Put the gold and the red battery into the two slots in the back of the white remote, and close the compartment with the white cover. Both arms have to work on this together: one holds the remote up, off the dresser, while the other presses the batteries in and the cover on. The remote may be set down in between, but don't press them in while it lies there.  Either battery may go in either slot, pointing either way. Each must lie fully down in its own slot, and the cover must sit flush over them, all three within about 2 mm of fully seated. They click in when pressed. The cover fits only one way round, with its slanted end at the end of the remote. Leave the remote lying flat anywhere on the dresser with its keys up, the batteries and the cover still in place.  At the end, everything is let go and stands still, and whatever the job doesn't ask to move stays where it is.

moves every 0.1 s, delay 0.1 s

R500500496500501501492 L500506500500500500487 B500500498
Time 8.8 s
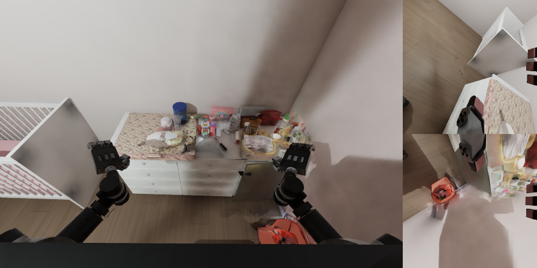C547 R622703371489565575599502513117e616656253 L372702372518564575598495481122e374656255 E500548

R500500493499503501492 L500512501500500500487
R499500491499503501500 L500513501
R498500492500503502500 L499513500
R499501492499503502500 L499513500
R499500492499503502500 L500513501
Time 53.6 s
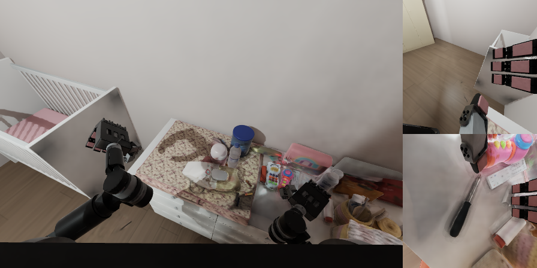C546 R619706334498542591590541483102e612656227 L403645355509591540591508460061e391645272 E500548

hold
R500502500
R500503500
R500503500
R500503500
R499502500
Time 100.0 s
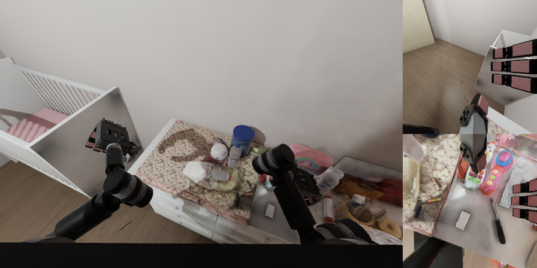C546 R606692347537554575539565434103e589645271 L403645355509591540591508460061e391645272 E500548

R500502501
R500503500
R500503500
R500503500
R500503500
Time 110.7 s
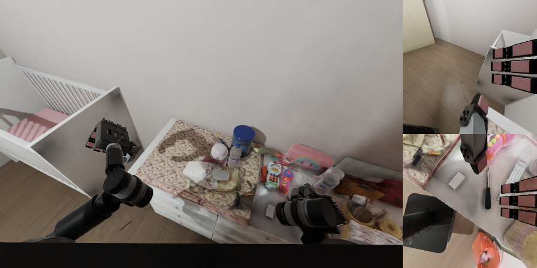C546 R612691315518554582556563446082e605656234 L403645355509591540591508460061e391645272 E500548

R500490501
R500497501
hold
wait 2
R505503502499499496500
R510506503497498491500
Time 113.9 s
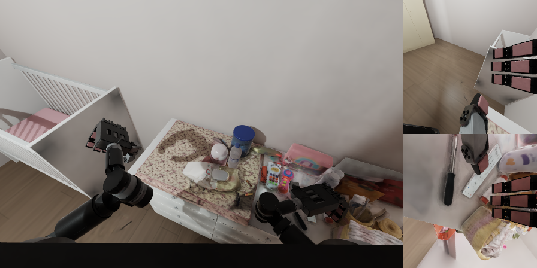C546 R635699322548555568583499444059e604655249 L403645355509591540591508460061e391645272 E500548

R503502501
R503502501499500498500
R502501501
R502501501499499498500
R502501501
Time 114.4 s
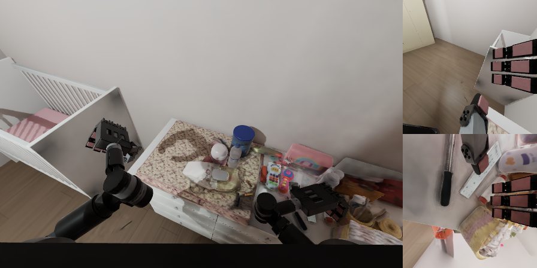C546 R636700322549555568583495444059e604655250 L403645355509591540591508460061e391645272 E500548

R502501501499500499500
R502501501499500498500
R502501501
R502501500500500499500
R502501500499500498500
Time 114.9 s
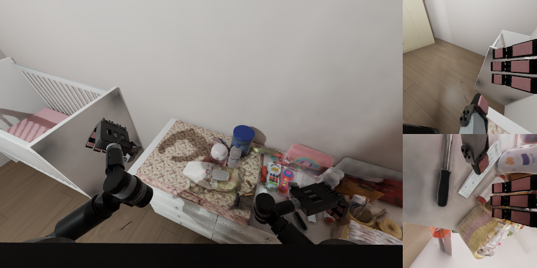C546 R637700323550554567583491445059e604655251 L403645355509591540591508460061e391645272 E500548

R502501501
R501501501500499499500
R502502501499499498500
R502501500
hold
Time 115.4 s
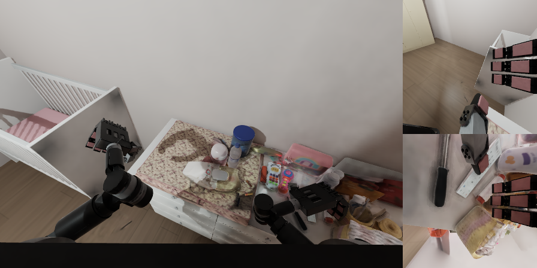C546 R638701323552554567583488446059e604655251 L403645355509591540591508460061e391645272 E500548

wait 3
R500501501
R500502501
R500502501
R500503501
R500503501
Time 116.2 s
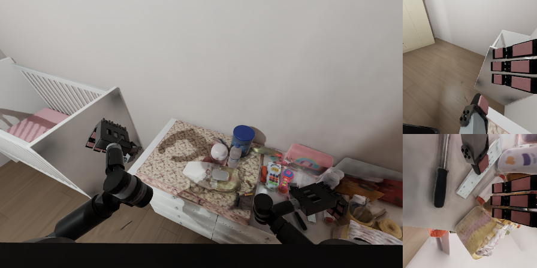C546 R639702323552554567583487446059e604655252 L403645355509591540591508460061e391645272 E500548

R500502501
R500502501
R500502501
R500502501
R500503501
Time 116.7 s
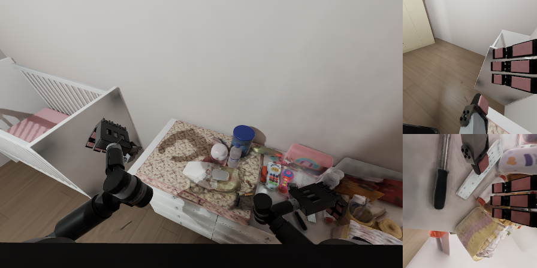C546 R639703324552554567583487446059e603654252 L403645355509591540591508460061e391645272 E500548

R500503501
R500502501
R500502501
R500503501
R500503501
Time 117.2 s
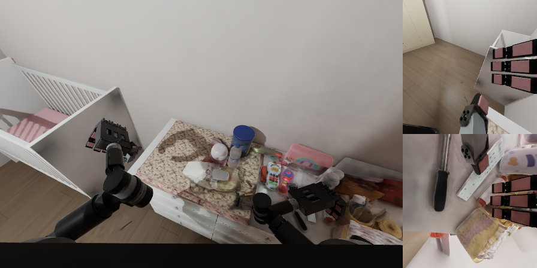C546 R639704324552554567583487446059e603654253 L403645355509591540591508460061e391645272 E500548

R500502501
R500502501
R500502501
R500502501
R500503501
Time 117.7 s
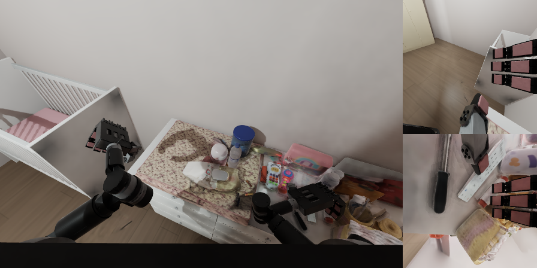C546 R639705324552554567583487446059e602654254 L403645355509591540591508460061e391645272 E500548

R500503501
R500502501
R500502501
R500502501
R500502501
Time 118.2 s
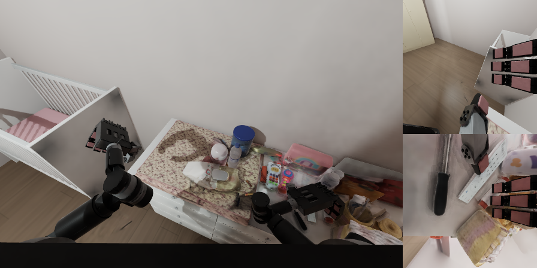C546 R639706325552554567583487446059e601654255 L403645355509591540591508460061e391645272 E500548

R500503501
R500503501
R500502501
R500502501
R500503500
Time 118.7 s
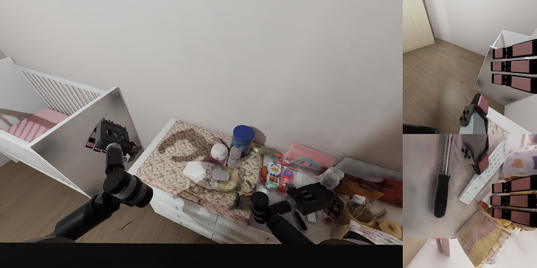C546 R639707325552554567583487446059e601653256 L403645355509591540591508460061e391645272 E500548

R499502500
R499502501
R500503501
R500502500
R500502500
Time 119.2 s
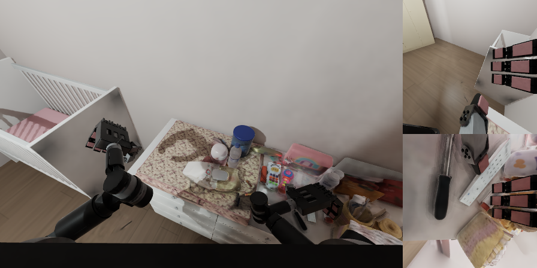C546 R639708326552554567583487446059e600653257 L403645355509591540591508460061e391645272 E500548

R500503500
R500503500
R500502500
R500502500
R500503500
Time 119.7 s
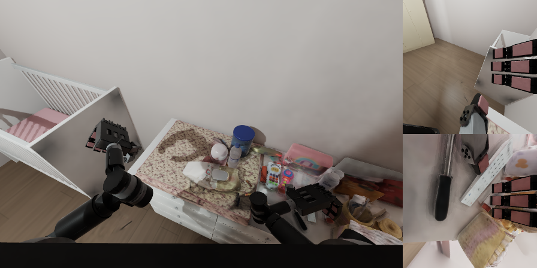C546 R639709325552554567583487446059e599653257 L403645355509591540591508460061e391645272 E500548

R500500500
R500500500
hold
hold
hold
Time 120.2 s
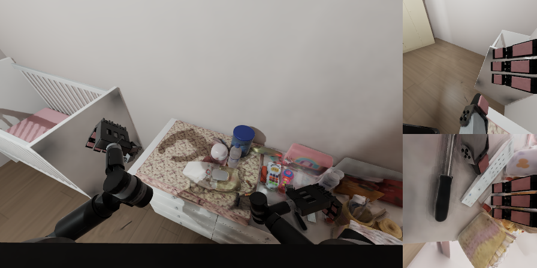C546 R639710325552554567583487446059e599653257 L403645355509591540591508460061e391645272 E500548

hold
R500501499
R500502498
R500502498
R500502498
R500502498
R500501498
hold
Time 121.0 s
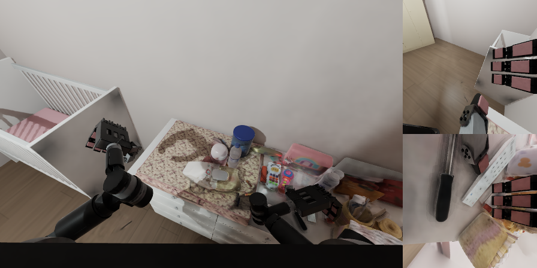C546 R639710325551554567583488446059e599653257 L403645355509591540591508460061e391645272 E500548

hold
hold
hold
R500501500500500500460
R500501500500500500460
R500500500500500500493
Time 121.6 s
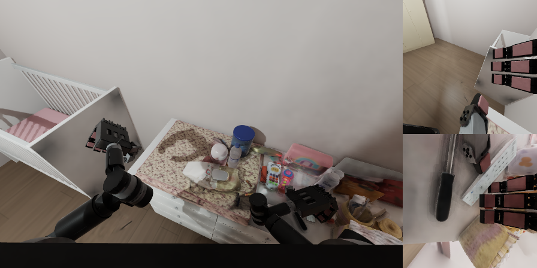C546 R639711324552554567583488446021e599653257 L403645355509591540591508460061e391645272 E500548

R500500500500500500495
hold
hold
hold
R500490500
R500480500
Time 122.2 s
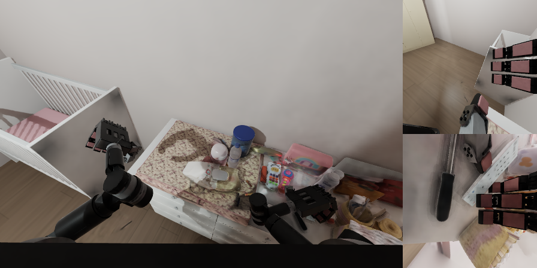C546 R638710324551554567583487446014e599653256 L403645355509591540591508460061e391645272 E500548

R495467494
R488456488
R486454487
R487454488
R486454488
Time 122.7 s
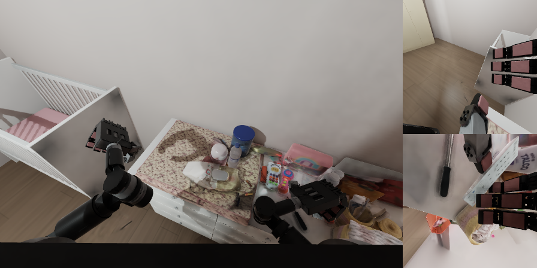C546 R633688320552554566583487446014e604655247 L403645355509591540591508460061e391645272 E500548

R486454488
R486454488e488500487
R486454488e483500487
R492476493
R498497499
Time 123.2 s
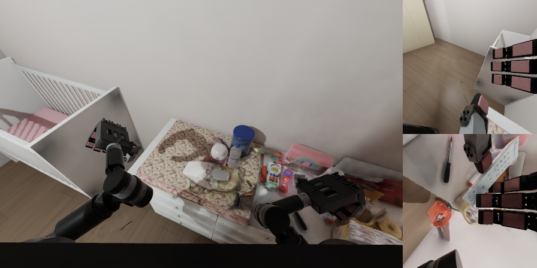C546 R626664313552554567583487446014e600656241 L403645355509591540591508460061e391645272 E500548

hold
hold
R498497502499499499500e498500500
R495490509496496495500e495500500
R491481518493492491500e492499500
R485473524490488488500e489499499
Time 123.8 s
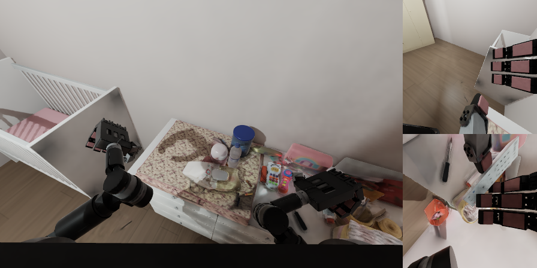C546 R625660316551554567585480451014e598655241 L403645355509591540591508460061e391645272 E500548

R479467529488487484500e486498499
R474462531488486481500e484497500
R469459532488486480500e484497499
R466459530489488479500e483497500
R466462527491489480500e485497500
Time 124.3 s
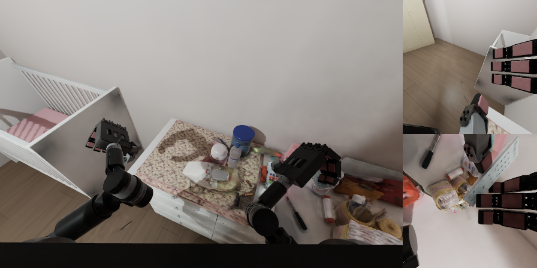C546 R611639333553552567579442482014e591654240 L403645355509591540591508460061e391645272 E500548

R468468522492491483500e488497499
R474476515494494486500e490498499
R485486508498496492500e494499499
R495495503e498500500
hold
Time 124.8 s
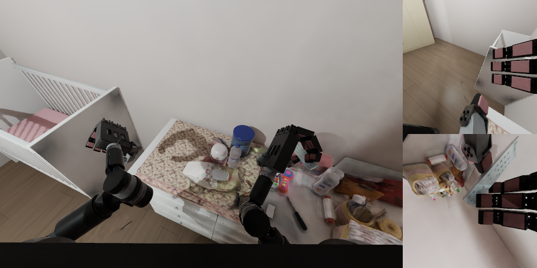C546 R598625342557545569563422499014e585653240 L403645355509591540591508460061e391645272 E500548

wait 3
R499499501499500499500e499500500
R495494504498499496500e499500501
R491487508498498491500e500500502
R486481512497497486500e500500502
R480476515496496483500e500500503
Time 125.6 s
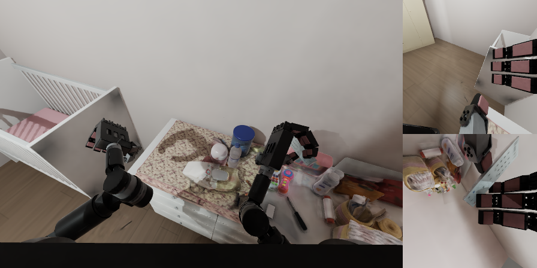C546 R595621345560541569554416503014e585653241 L403645355509591540591508460061e391645272 E500548

R474472517496495480500e500500503
R467469519496495476500e500500503
R460469519496495472500e500500504
R453470518496494470500e501500504
R446472517497494468500e500500505
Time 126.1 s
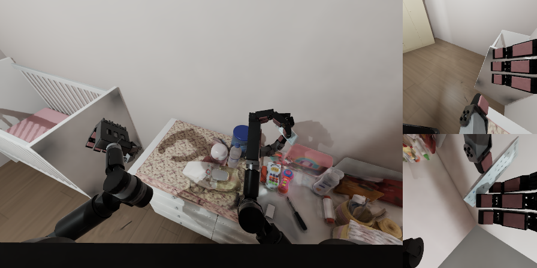C546 R576604355567516573508401515014e585652243 L403645355509591540591508460061e391645272 E500548

R439476514499494467500e499499506
R434482511500494465500e499499506
R430489508501494464500e500499506
R429498505502494465500e500499506
R429506500503493466500e500499506
